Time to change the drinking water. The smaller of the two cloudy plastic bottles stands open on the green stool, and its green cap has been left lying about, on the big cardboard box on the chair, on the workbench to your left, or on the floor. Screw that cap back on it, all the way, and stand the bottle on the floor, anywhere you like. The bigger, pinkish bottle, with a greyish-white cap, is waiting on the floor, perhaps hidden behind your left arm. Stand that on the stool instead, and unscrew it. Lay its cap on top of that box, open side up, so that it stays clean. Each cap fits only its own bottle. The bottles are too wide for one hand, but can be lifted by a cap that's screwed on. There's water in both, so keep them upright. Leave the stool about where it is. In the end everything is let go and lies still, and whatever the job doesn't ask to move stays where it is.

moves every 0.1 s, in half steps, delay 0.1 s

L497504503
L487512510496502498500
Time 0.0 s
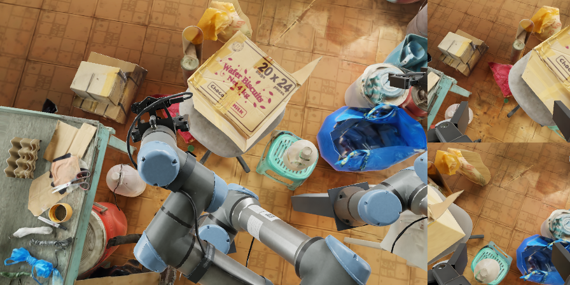C580 R628715338491587548598500519087 L458713305486586548597503522087

L471528522495504496500
L453548532491508492500
L438564543490510489500
L428586549486512487500
L422604558486514487500
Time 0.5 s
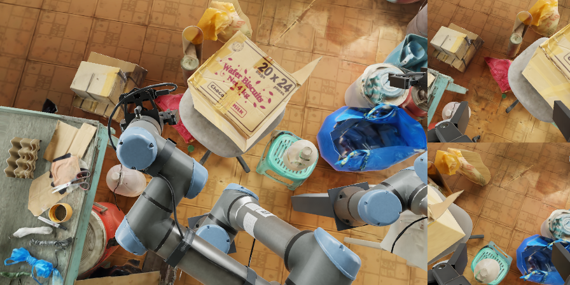C580 R628715338491587548598500519087 L448724312495590543599498517087

L419626560485518485500
L421650561482518481500
L423670560481520479500
L429688556481520479500
L440708548482522477500
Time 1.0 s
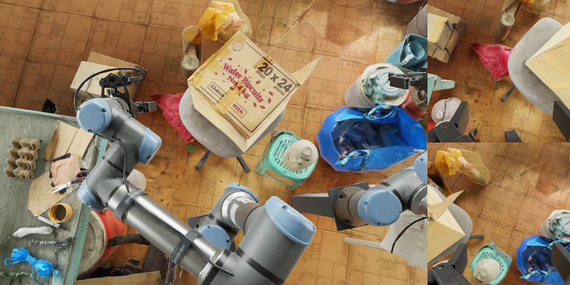C580 R628715338491587548598500519087 L431758325513594530599485504087

L456724540483522475500
L472734529483524473500
L489742519485524474500
L507746505485524474500
L525744493485522474500
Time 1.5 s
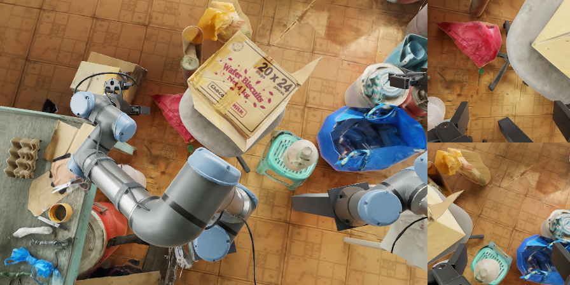C580 R628715338491587548598500519087 L425811331536592514593465489087

L542738479486522472500
L555726470488520473500
L565712461490518474500
L573694453491516476500
L576672452493516477500
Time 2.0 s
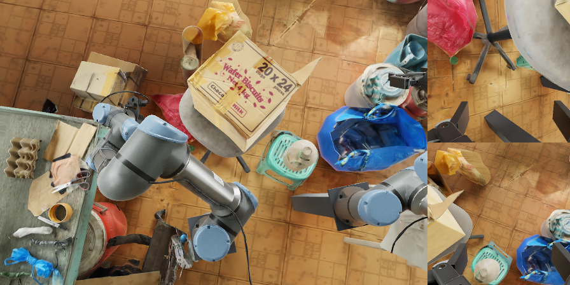C580 R628715338491587548598500519087 L437860324555583498582446481087

L575648450494514480500
L571624453495512482500
L560596459497508488500
L547570468498506490500
L529542478499504493500
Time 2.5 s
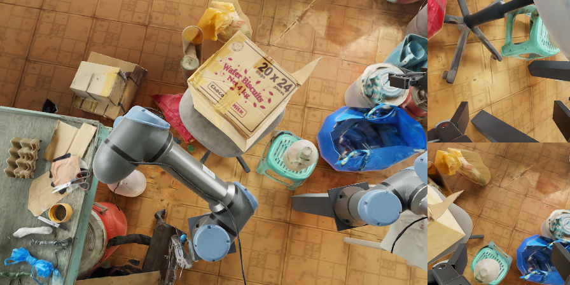C580 R628715338491587548598500519087 L451887315565576491572435476087

L515520491
L503506499
hold
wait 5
L497510503
L485536513502500505500
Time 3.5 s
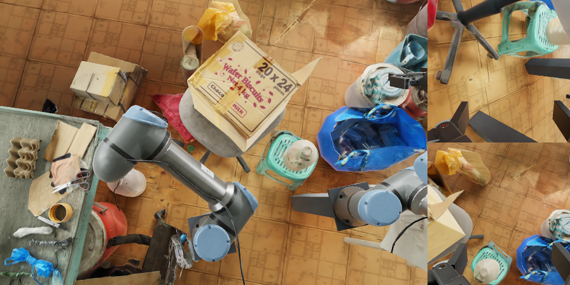C580 R628715338491587548598500519087 L453889313566574490571434476087

L471576527507502510500
L458618541512502516500
L452656549515504520500
L453684553518504523500
L457706553519504526500
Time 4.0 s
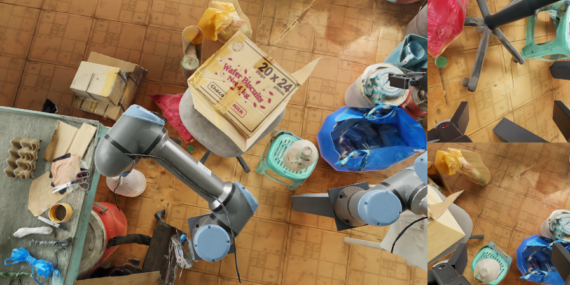C580 R628715338491587548598500519087 L444916323556583496578446469087

L467720545522504529500
L482726536524504530500
L499726522524506530500
L516716509524506530500
L533700495523506528500
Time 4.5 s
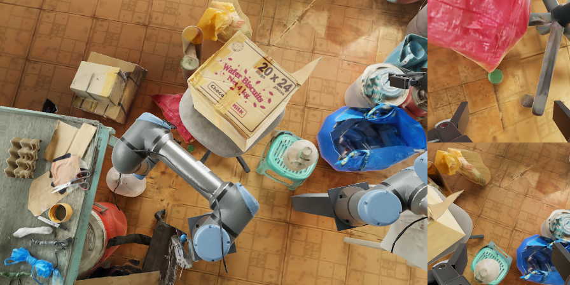C580 R628715338491587548598500519087 L440966330536593511586472458087

L545678483523504528500
L552652475520504524500
L555624470519504521500
L551596468514502517500
L543568473511502514500
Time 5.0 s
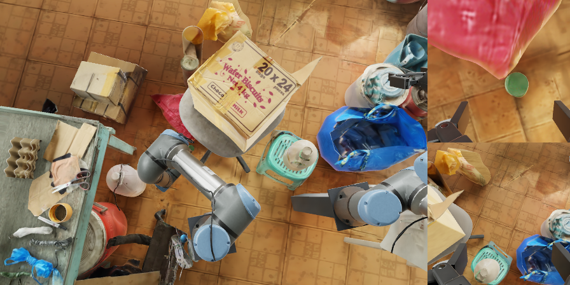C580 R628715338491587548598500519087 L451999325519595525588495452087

L530538482507500510500
L512516492
L501504498
hold
hold
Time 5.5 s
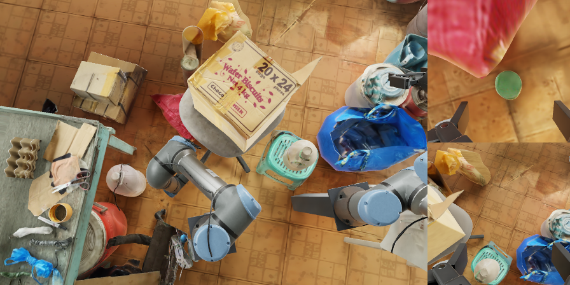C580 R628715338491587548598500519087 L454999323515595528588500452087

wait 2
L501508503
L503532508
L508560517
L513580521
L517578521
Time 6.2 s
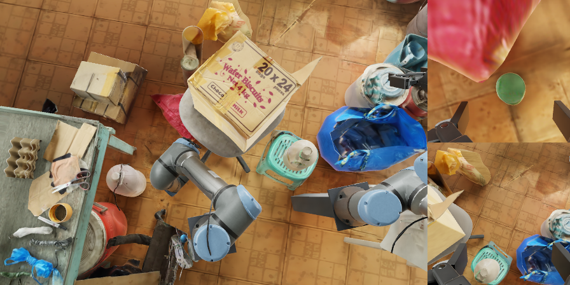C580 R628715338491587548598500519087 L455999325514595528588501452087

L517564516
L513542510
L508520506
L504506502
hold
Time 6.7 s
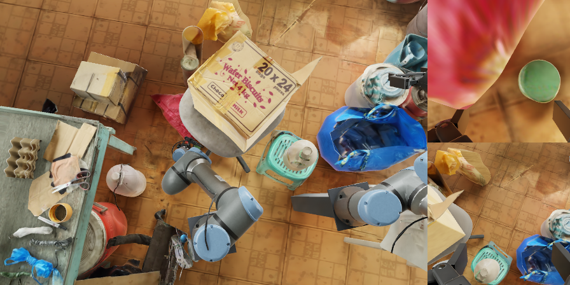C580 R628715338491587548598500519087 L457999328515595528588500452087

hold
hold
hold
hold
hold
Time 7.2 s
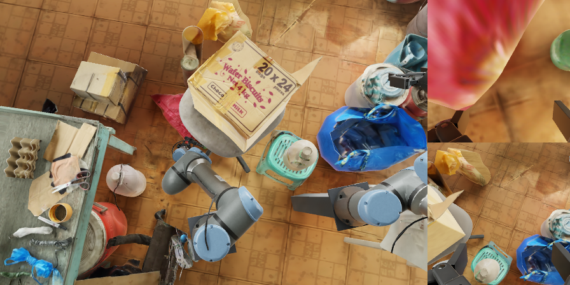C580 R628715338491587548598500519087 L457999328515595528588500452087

hold
L501498498499500497460
L501496498500498496460
L501494498500496496460
L499494497499496497460
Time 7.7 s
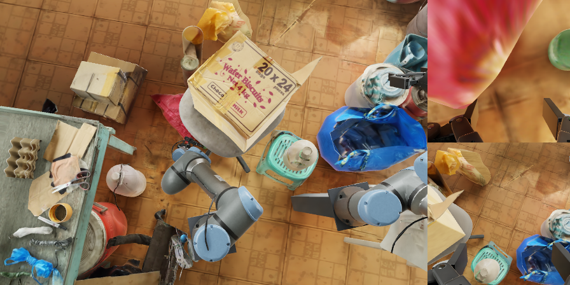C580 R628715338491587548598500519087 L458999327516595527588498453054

L499494497499496497460
L499494497499496497460
L501496498500494496464
L501496498500494496480
L499494497500494496493
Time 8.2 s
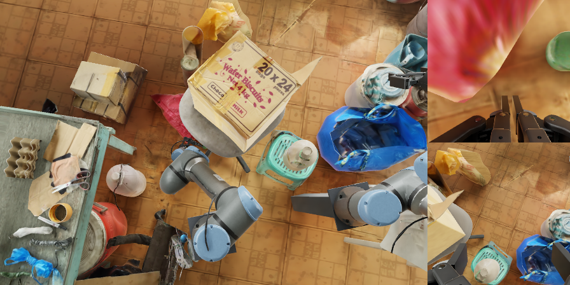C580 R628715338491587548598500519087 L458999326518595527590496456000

L499494497
L499494497501496498500
L500496500501496498500
L501494498500494496500
L501494498500496496500
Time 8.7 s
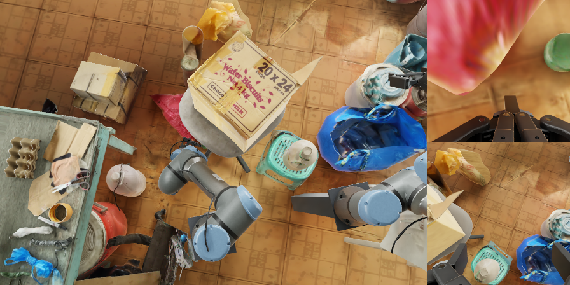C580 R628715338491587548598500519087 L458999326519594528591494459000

L499494497
L500496500499496497500
L500496500499494497500
L503496499500494496500
L503496499500496496500
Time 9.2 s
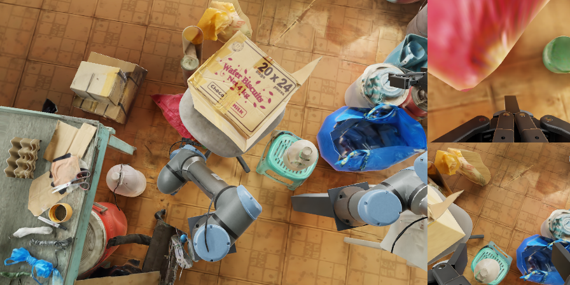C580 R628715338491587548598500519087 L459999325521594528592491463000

L502494501500494496500
L503494499500494496500
L503494499500494496500
L503494499500494496500
L502494501498494495500
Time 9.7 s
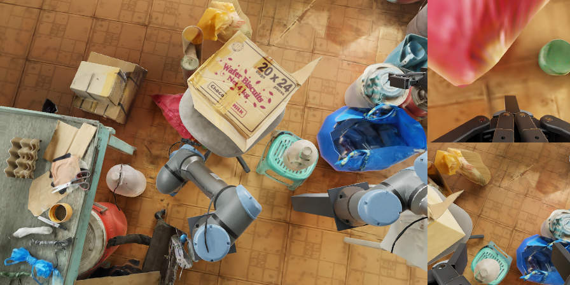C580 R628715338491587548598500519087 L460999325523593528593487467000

L503496499498494495500
L502496501500494496500
L503496499
L503496499500496496500
L503496499500496496500
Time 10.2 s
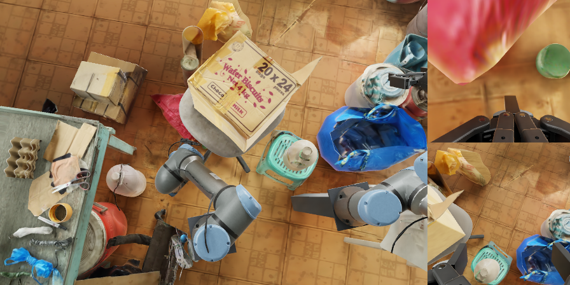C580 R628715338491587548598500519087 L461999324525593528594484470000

L503496503500494496500
L504496502499494497500
L504496502500494496500
L504496502500496496500
L505496502500494496500
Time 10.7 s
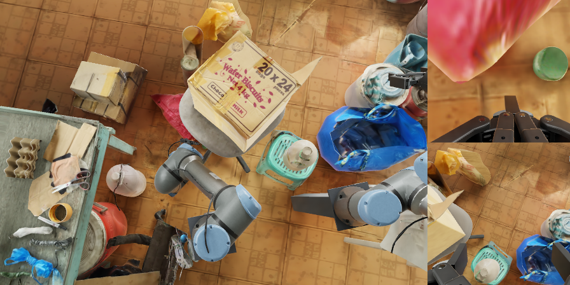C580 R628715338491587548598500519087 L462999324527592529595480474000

L506496501498494495500
L505496502500494496500
L504496502500496496500
L504498502499496497500
L504498500498494495500
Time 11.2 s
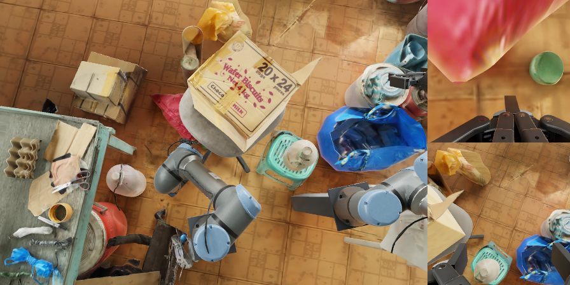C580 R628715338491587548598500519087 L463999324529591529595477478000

hold
L501496503
L504498502501498498500
L504496502499496497500
L505498504500494496500
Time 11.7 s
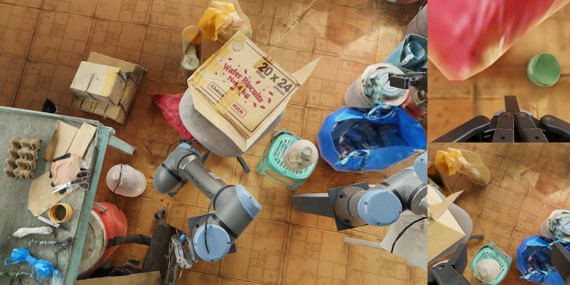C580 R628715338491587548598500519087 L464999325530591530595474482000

L505498502500494496500
L505498504500496496500
L507500499500496496500
L507500499500496496500
L506498501499494497500
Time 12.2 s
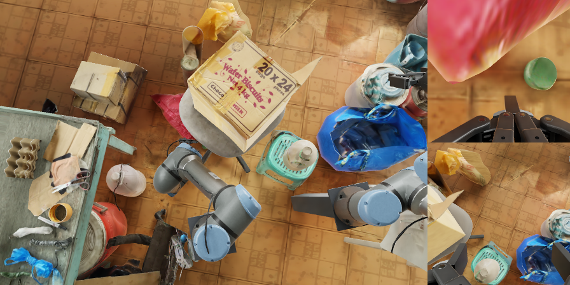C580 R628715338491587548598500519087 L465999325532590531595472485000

L506498501499494497500
L509500500499494497500
L505498502500496496500
L505498502500496496500
L506500501
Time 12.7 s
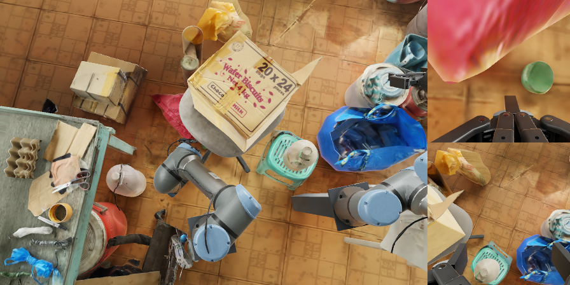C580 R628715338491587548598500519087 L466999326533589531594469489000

L503498503499496497500
L504500502499496497500
L508500501500494496500
L505498502500496496500
L506500501500496496500
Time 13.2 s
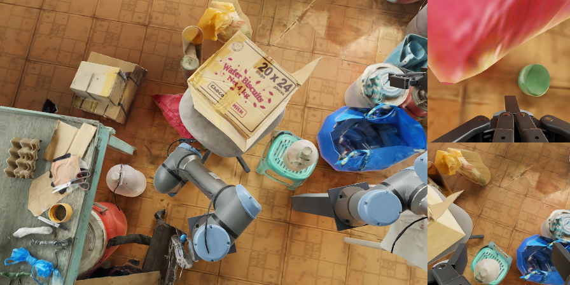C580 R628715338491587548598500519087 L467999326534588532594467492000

L506500501499496497500
L505500504499494497500
L508500501499494497500
L509500500500496496500
L509500500500496496500
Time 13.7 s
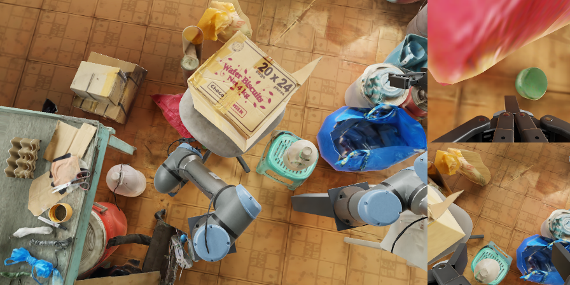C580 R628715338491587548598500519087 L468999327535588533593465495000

L509500500
L508502501500496496500
L508500501500496496500
L506500501500496496500
L507500499497496497500
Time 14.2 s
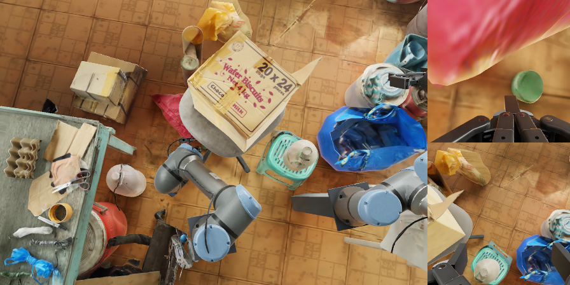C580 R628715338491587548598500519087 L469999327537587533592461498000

L504500502
L504500502499496497500
L503500503
L505500504502496496500
L508500501500496496500
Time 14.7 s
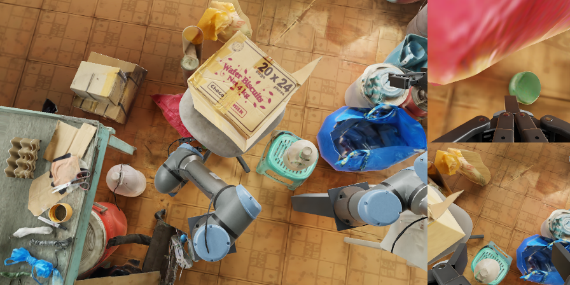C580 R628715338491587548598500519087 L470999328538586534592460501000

L508500501500494496500
L506500501499496497500
L505502502499496497500
L508502501499496497500
L508502501500496496500
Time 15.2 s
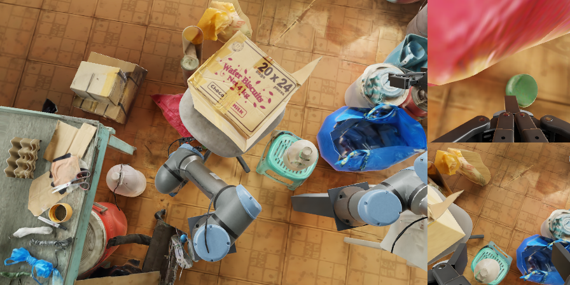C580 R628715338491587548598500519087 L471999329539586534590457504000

L508500501500496496500
L506500501
L506500501499496497500
L508502501499496497500
L508502501500494496500
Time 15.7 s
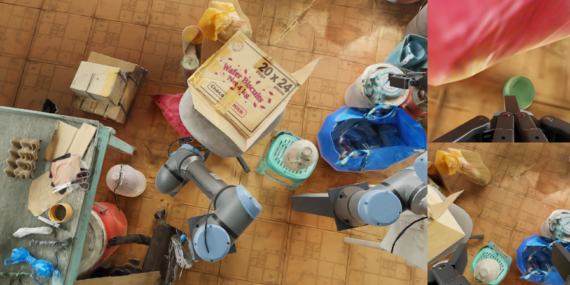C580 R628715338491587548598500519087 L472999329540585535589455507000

L508502501500496496500
L506500501
L506500501499496497500
L506500501499496497500
L507502503500494496500
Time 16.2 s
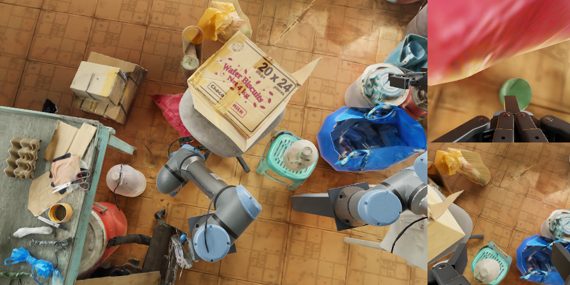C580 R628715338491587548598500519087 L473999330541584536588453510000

L508502501
L508502501500496496500
L508502501497496497500
L507502503498496495500
L508502501500496496500
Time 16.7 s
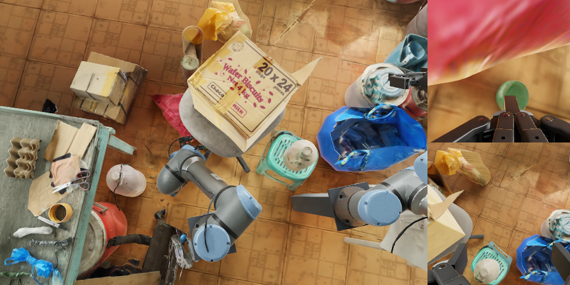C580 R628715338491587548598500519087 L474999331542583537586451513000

L506502501500496496500
L506502501499494497500
L505502502
L508502501499496497500
L508500501500496496500
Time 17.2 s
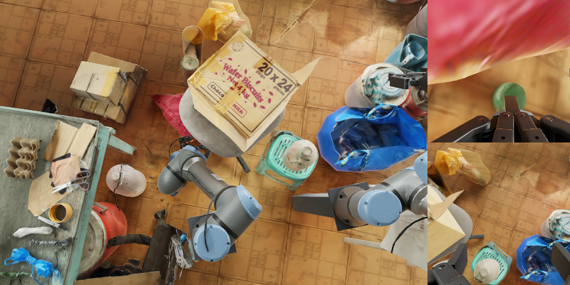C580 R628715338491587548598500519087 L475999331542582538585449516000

L508500501500496496500
L508502501500496496500
L506502501500496496500
L508502501500494496500
L508502501500494496500
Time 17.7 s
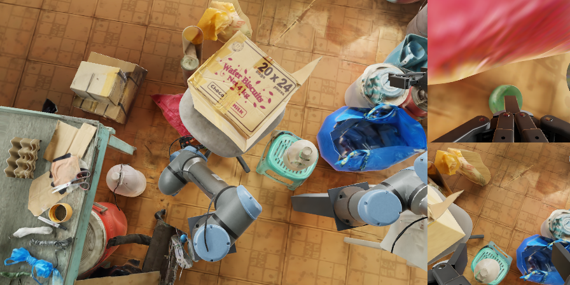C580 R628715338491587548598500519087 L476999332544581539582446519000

L505502502500494496500
L506502501498496495500
L506502501498496495500
L508502501497496497500
L507502503499496497500
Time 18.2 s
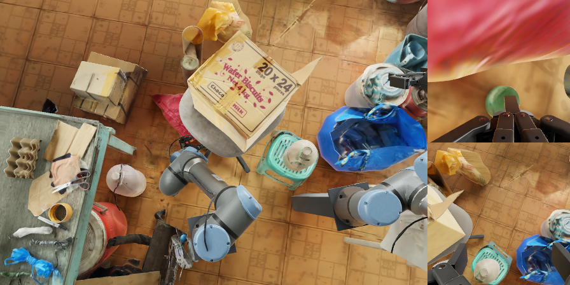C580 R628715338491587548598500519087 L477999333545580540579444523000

L508502501500494496500
L506502501500494496500
L506502501500494496500
L505502502499496497500
L507502503500496496500
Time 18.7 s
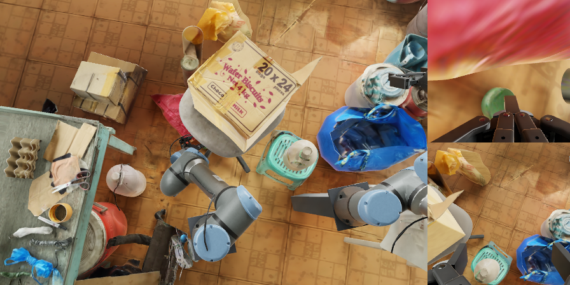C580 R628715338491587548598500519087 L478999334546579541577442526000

L506502501
L506502501500496496500
L504502500500494496500
L505504502498494495500
L506504501498494495500
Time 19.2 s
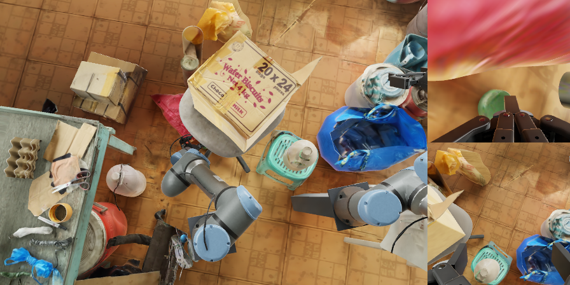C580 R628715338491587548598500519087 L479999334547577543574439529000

L505504502498494495500
L508502501500494496500
L505502502500494496500
L506502501500494496500
L505502502499492493500
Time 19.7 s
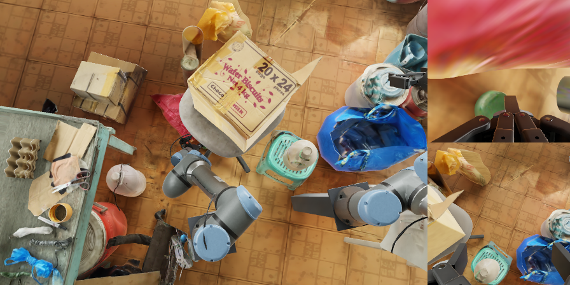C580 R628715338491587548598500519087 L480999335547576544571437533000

L505504502499492493500
L505502502500496496500
L505504498
L503504497
L501506498
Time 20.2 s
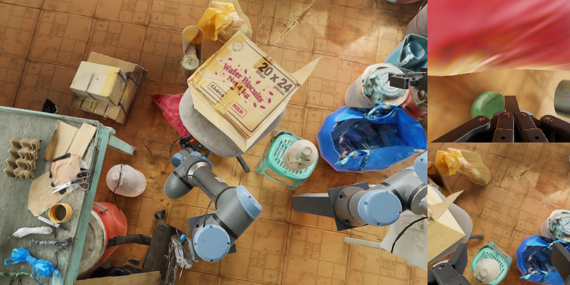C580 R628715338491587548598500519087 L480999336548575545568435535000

L501508498
L501508498
L503506499
L503506497
L503506497
